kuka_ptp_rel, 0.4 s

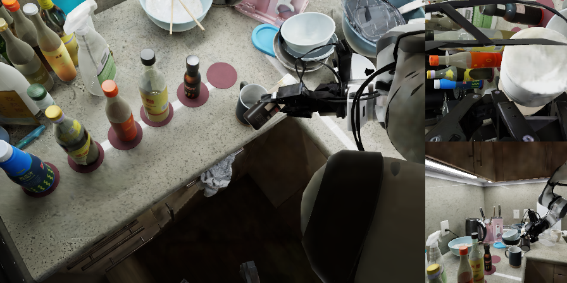R joints 22 19 -49 -127 75 92 118, 522 9 184, 22 87 -44, 4 -46 -89, 42. Camera 156 201 853, 37 -8 -92, -4 -100 7

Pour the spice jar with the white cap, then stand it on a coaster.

PTP_REL {A1 -5.94, A2 8.30, A3 7.29, A4 4.97, A5 7.18, A6 -13.67, A7 10.88}
GRIP(1.6)
